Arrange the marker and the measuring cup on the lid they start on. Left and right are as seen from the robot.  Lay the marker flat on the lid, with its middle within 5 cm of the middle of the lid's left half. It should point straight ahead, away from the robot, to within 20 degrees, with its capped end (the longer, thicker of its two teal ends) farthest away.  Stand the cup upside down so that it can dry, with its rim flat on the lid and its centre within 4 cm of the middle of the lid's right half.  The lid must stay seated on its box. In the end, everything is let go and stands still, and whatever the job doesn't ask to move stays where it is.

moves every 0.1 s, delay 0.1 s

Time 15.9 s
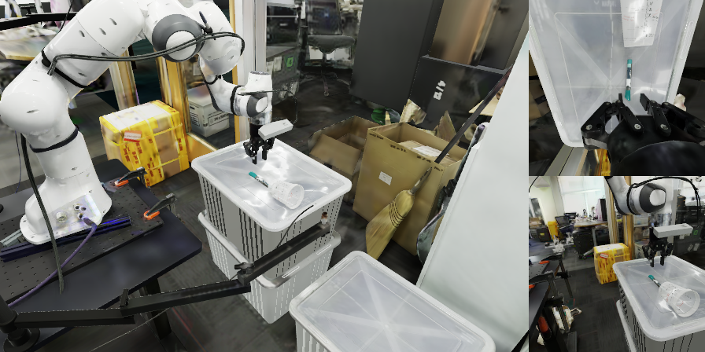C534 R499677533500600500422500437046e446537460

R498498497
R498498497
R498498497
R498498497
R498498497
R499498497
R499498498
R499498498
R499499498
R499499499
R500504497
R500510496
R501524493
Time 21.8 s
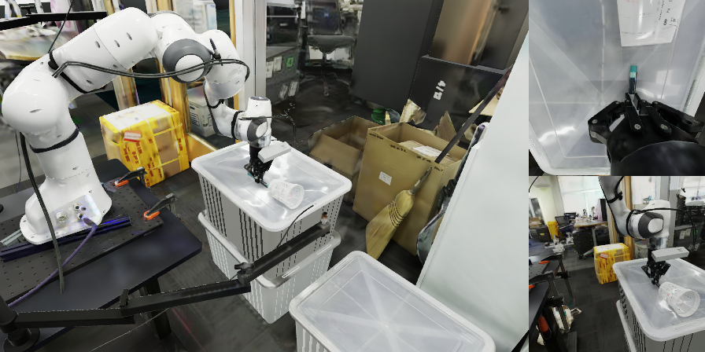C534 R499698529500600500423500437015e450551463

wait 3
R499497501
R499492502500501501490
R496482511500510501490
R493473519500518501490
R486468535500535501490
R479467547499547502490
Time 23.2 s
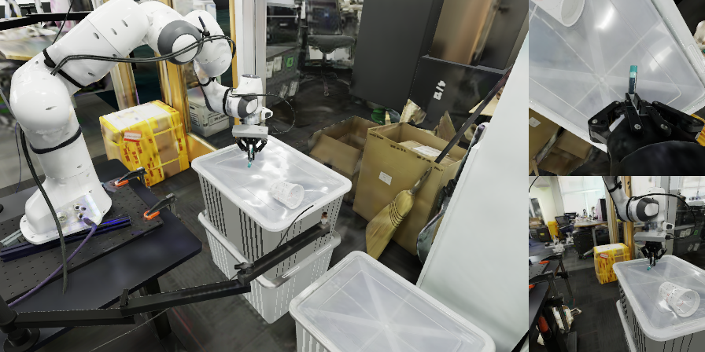C534 R488685557500600502404500528015e439547479

R490536553498554501490
R497541537498538501490
R502542525499526501490
R505534515499515501490
R505526509499509501490
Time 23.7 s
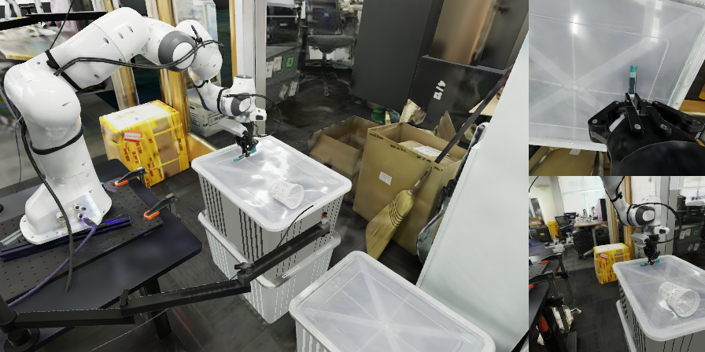C534 R484694570501600501428500569015e432557490

R504517507499505501490
R502511506498503501490
R500508506
R499507505
R498507504
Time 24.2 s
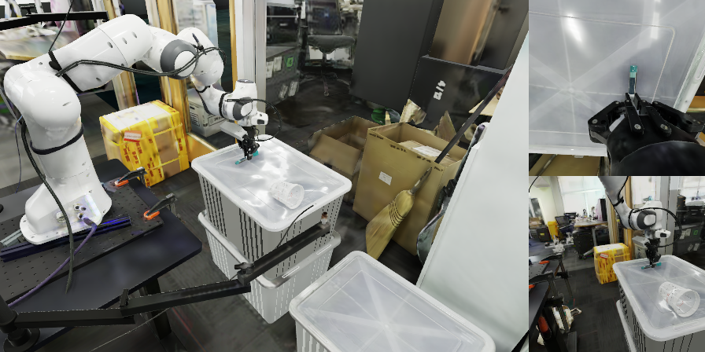C534 R485697571501600501430500571015e432562491

R497508503
R498508504
R500505504
R502502503
R503500501
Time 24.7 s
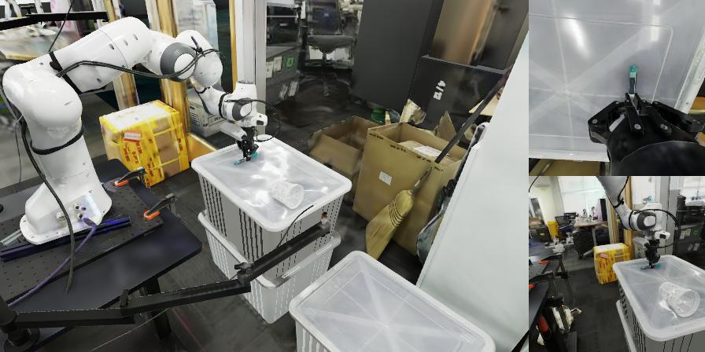C534 R484699572500600499431500572015e431564492

R502500499
R501500498
R499500498
R499499498
R499499498
R499499498
R499499498
R499499498
R499499498
R499499498501500500540
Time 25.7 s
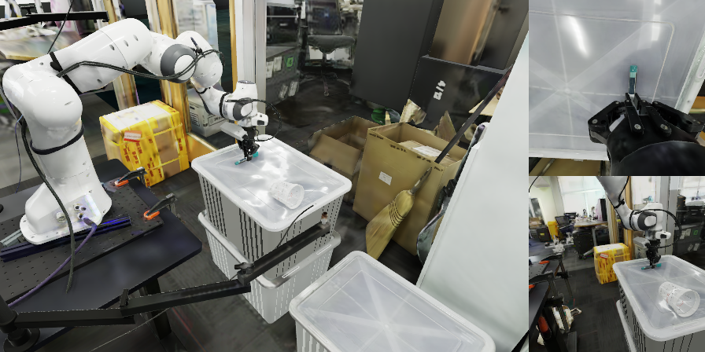C534 R485699572500600499431501572015e431565493

R499499498501500500540
R499499499501500500540
R499497500501500500540
R500491502501499500540
R500485502501499500540
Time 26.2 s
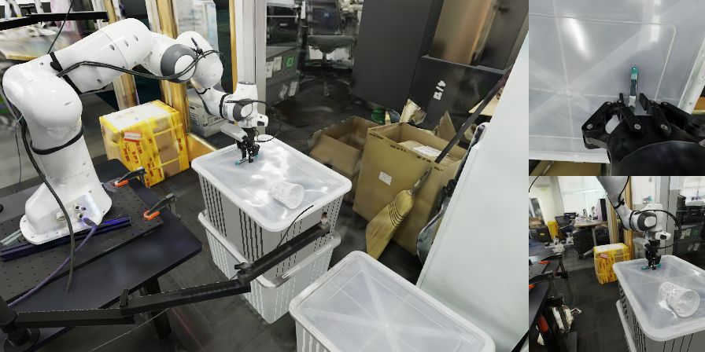C534 R485699571500600499431501573047e431564492

R503477493498493498537
R506471484496487496528
R513469464489474493519
R519468447483464490510
R525472430475454489500
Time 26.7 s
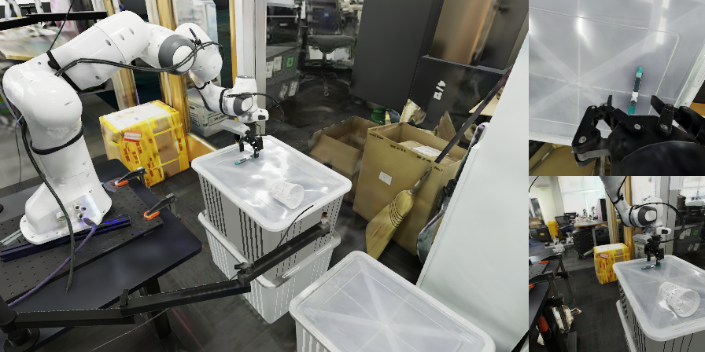C534 R488692568505600495422507562088e431558491

R527474419469447490500
R527476415463445492500
R527477415460444495500
R528476417457446499500
R529475420455447501500
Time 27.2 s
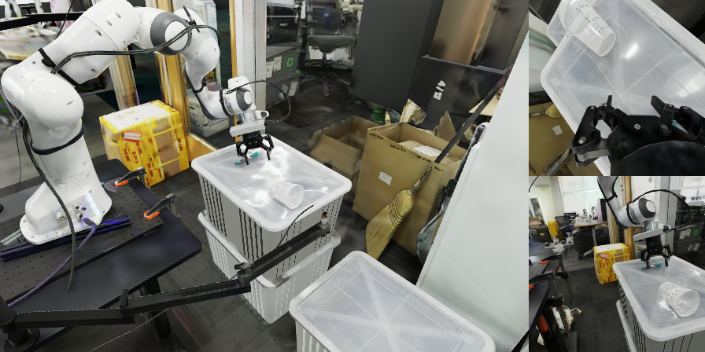C534 R500686538528591468404528497088e429547490

R527476428456453504500
R525477436458459505500
R519480454466469505500
R515483469474477504500
R509486486484485502500
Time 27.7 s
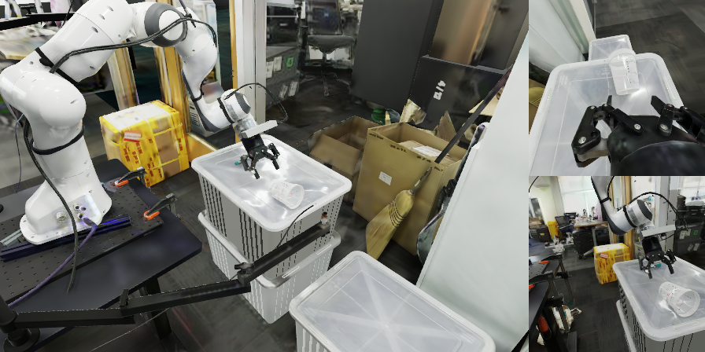C534 R510681512546571447420508441088e427544490

R506488497490490501500
R504490503494494500500
R503490505496495499500
R503490505497496499500
R503491505497496498500
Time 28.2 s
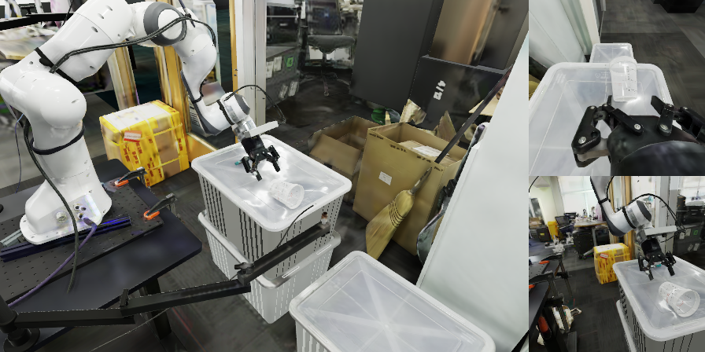C534 R511680508549568445425500434088e426544491

R503492504497497499500
R501495503
R501498502
hold
R502501499
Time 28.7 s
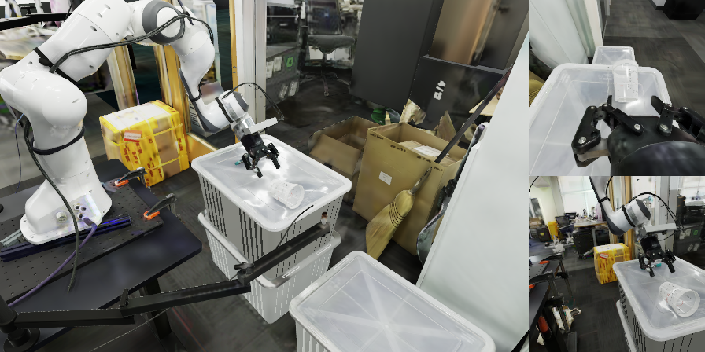C534 R512677510551566444427499432088e425543492

R502501499
R501502500
R500502501
R500502501
R500502501
R500502501
R500502501
R502507499
R504512498
R508521494
R513529491
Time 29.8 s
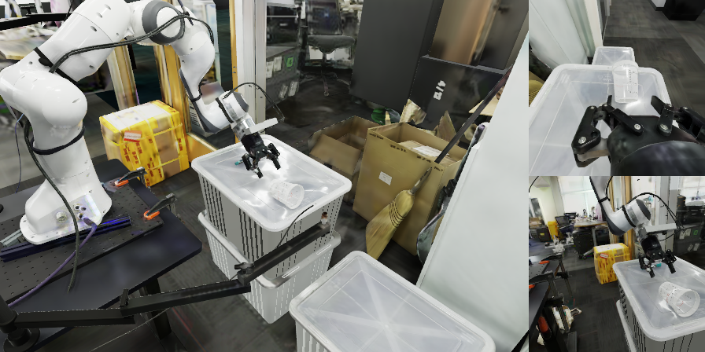C534 R512678509551565444427499432088e425544492

R518537488
R522542487
R522540489503500499500
R521536492503500499500
R517527496504500498500
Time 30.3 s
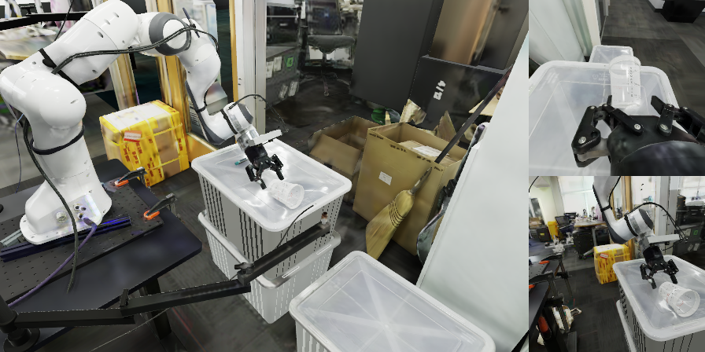C534 R516688502550565442426497432088e429551491

R514521500504500498500
R510515503504500498500
R508511505504500498500
R506509505504500499500
R506509504504500499500
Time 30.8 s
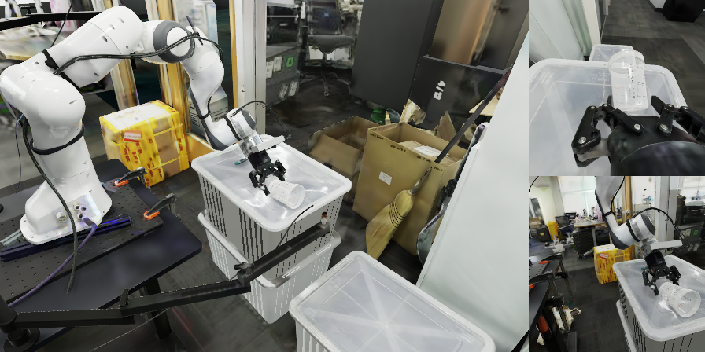C534 R518692501550565443426497432088e431556491

R505508502503500499500
R503506501
R501504500
hold
hold
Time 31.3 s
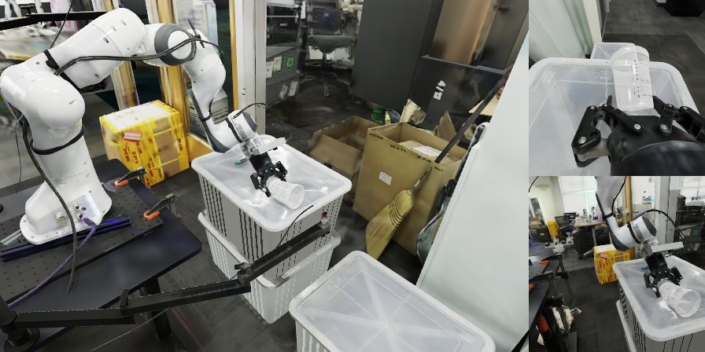C534 R520694502551566445426500432088e432557491

hold
hold
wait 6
R499499500499500500460
R499499500499500500460
R499499500499500500460
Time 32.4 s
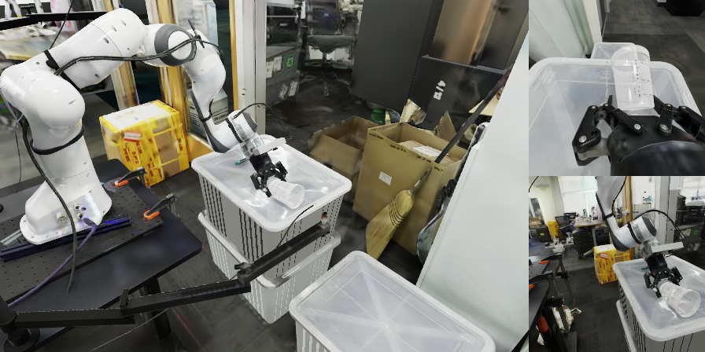C534 R520694502551566445427500432081e432557491

R499499500499500500460
R499499500499500500460
R499499500499500500460
R499499500499500500460
hold
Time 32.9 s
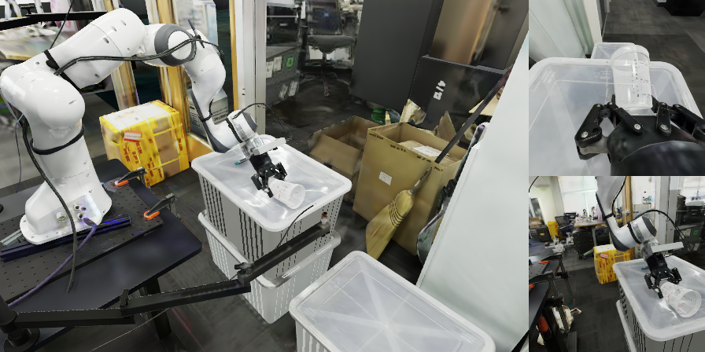C534 R520694502551566445427500432073e432557491

hold
hold
R500499498
R500499498
R500499498
hold
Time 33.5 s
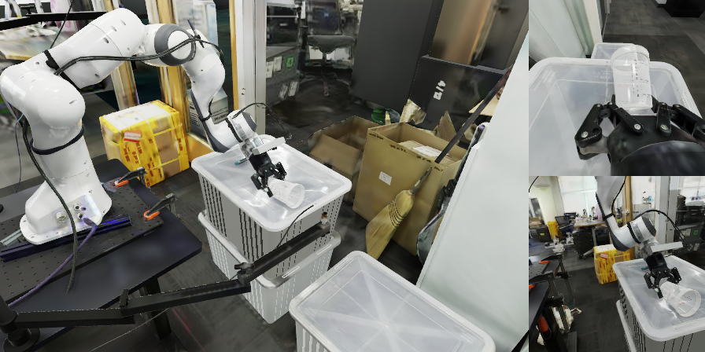C534 R519694503551565444427500432073e431557491

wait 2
R501496500502500500490
R501492501503501501490
R502482505510502502490
R502473508517503504490
R502465513529505507490
R501460515538507510490
R500459516545509514490
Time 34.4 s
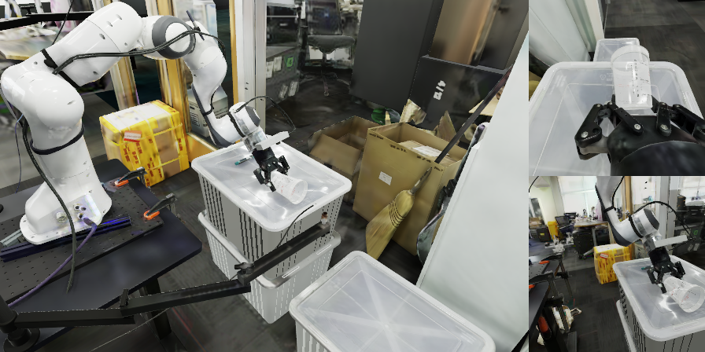C534 R523688506549573453426508434073e433550486

R498460517548510516490
R498464518548510518490
R499467519548509518490
R500472520547509518490
R503475520547510518490
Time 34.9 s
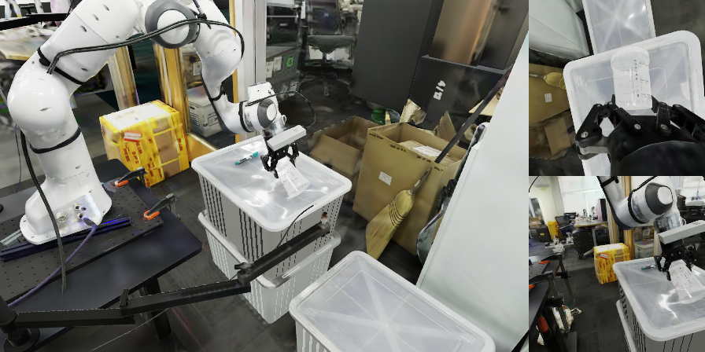C534 R525677512527596496414523454073e444536461

R507481519547510519490
R513486520547510520490
R518495520547511521490
R522503520546511522490
R526510519541510520490
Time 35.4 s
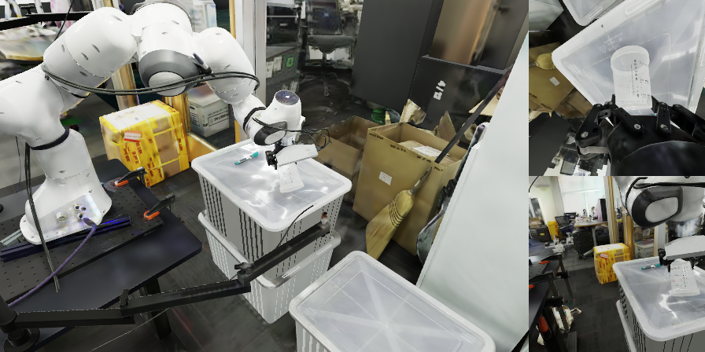C534 R524671516500588548403511478073e454548424

R528515519536509517490
R526518516526507512490
R523517514519506507490
R519511510512504503490
R517505507507503501490
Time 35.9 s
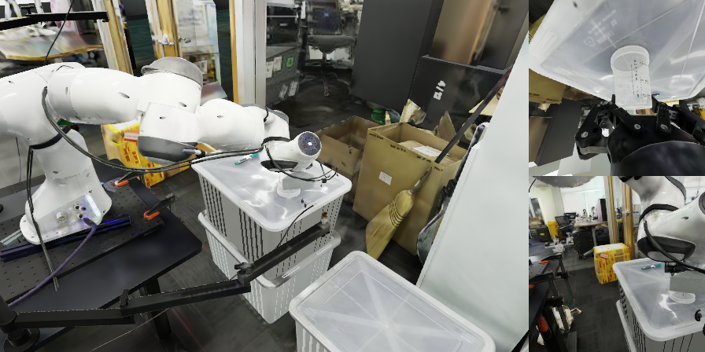C534 R527678520490570571401499486073e456571410

R515500502504502500490e501508506
R513500499
R512500498
R512501498
R511501497
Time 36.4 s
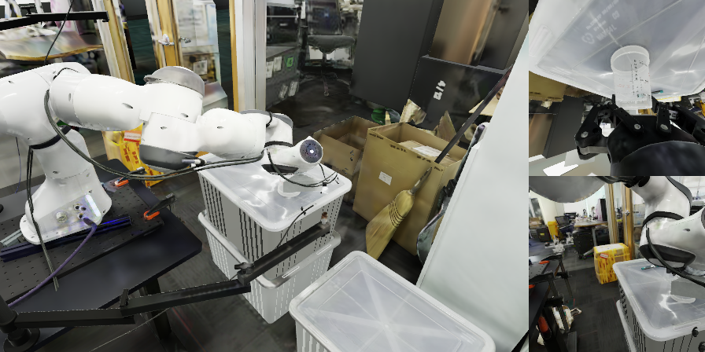C534 R528678522490566574401498488073e456576410

R510501497
R507502498
R503502498
R501502499
hold
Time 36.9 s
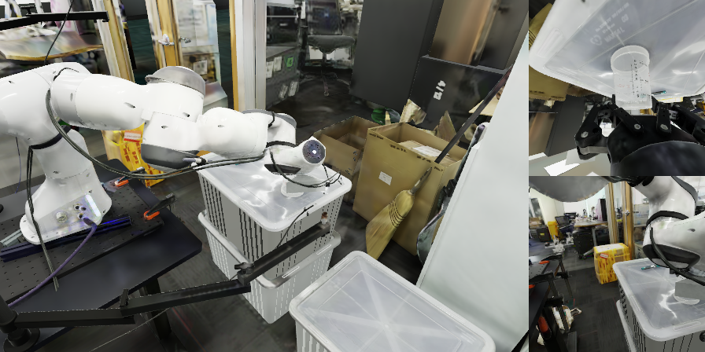C534 R531678521491566575401500489073e456576412

hold
hold
R499500499500500500515
R499500499500500500515
R499500499500500500515
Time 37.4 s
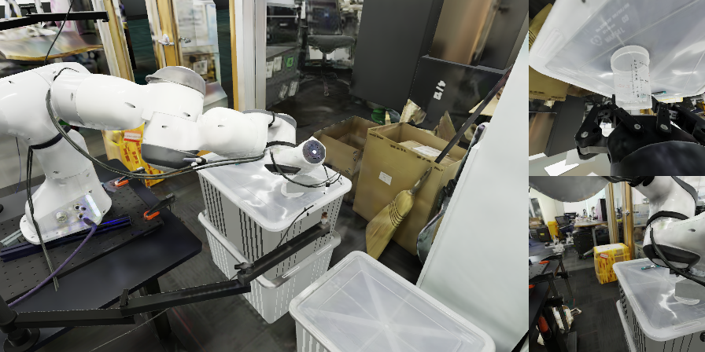C534 R531679521491566574401500489076e456576412

R499499500500500500510
R499496497
R499494495
R500486488e499483493
R501478482e497476488
R501464474
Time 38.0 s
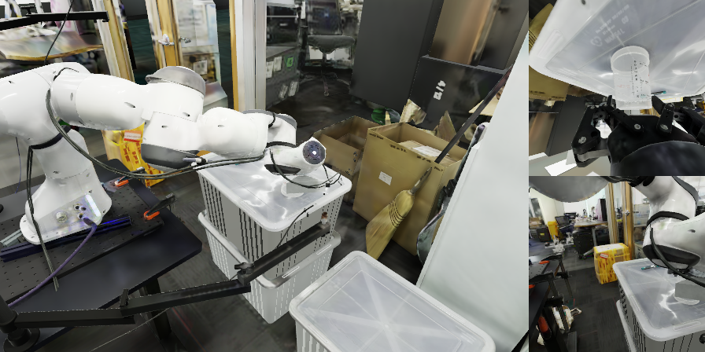C534 R532678521492565575401500490088e456574411

R498453468
R495447468
R492444472
R489453479
R487463485
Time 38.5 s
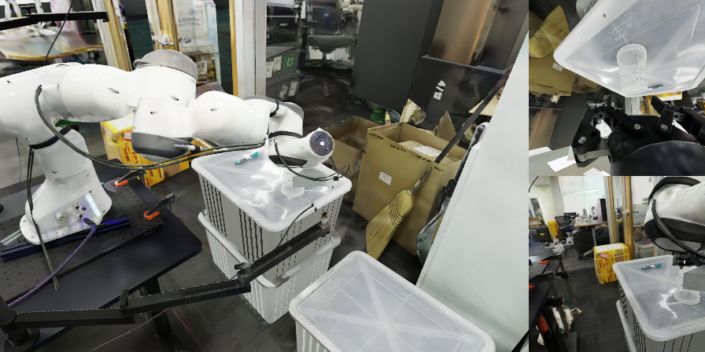C534 R535664512493565575401501489088e455566406

R487476491
R488486495
R489491497
R491492497
R492492496
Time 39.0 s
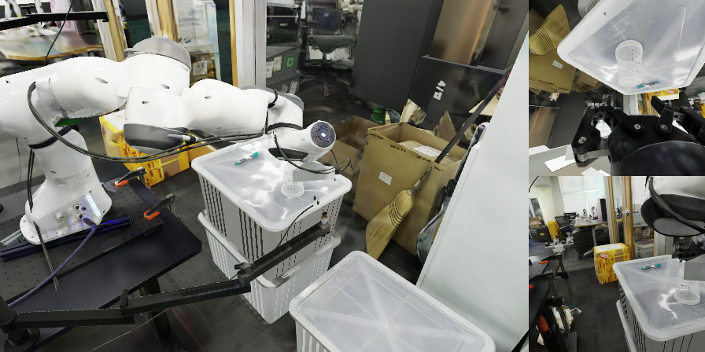C534 R534659510492566575401502488088e453560403

R493492496
R494492496
R496493497
R498496498
hold
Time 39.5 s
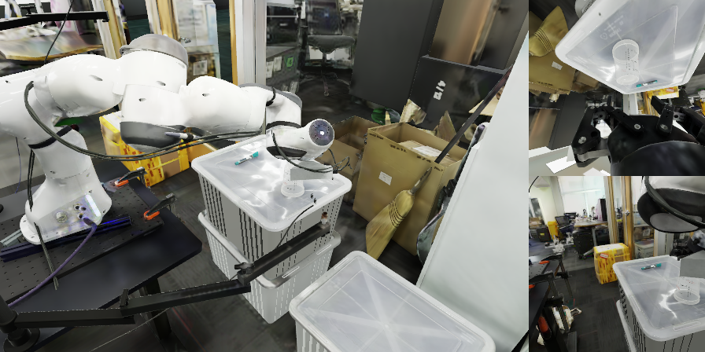C534 R532657509491566575401499489088e452559402

hold
R501502501
R502502501
R502502501
R502502501
R502502501
R502502501
R502502501
R502502501
R502502501
R502502501
R502502501
R502502501
R502501501
R502501501
R502501501
R502501501
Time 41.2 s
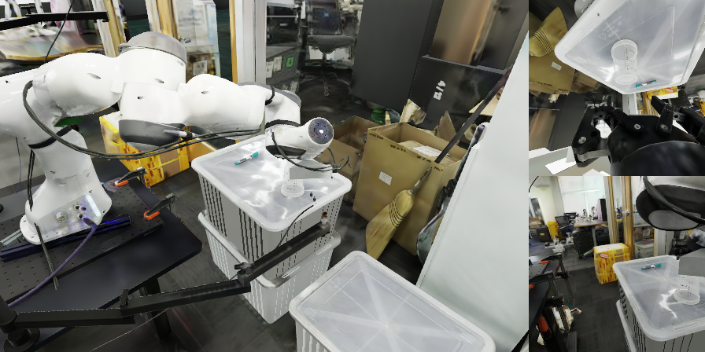C534 R532656509491566574401499488088e452558401

R502501501
hold
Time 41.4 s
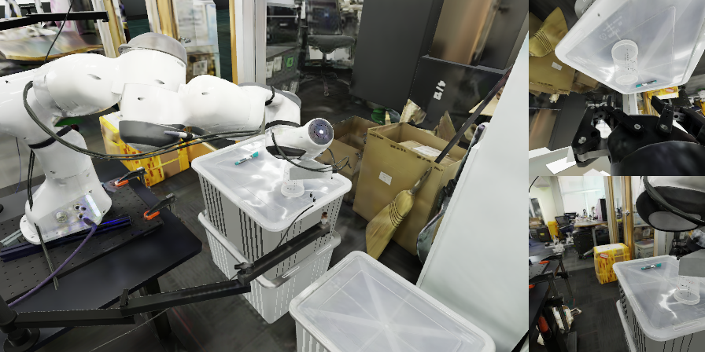C534 R532657509491566574401499489088e452558401

done
